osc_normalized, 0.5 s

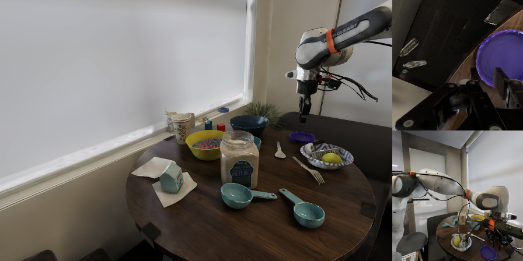R 563 -250 76, -1 1 -100, -45 90 1, 25. Camera 293 622 393, 68 -62 -38, -70 -71 -8

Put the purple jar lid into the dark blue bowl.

[0.001, -0.002, -0.219, 0.000, 0.000, 0.000, 0.42]
